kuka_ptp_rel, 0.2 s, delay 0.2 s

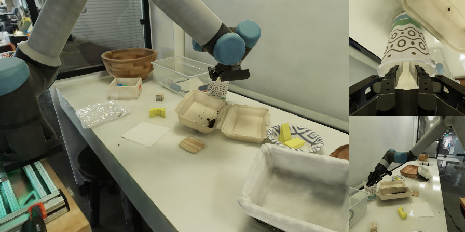R joints -216 -53 95 -127 -45 82, 693 -119 113, 36 61 -71, -86 50 0, 27. Camera -61 -685 417, 59 67 -45, 74 -68 -3

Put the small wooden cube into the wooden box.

PTP_REL {A1 -0.60, A2 -1.02, A3 -0.11, A4 1.71, A5 -0.06, A6 -0.84}
GRIP(27.2)
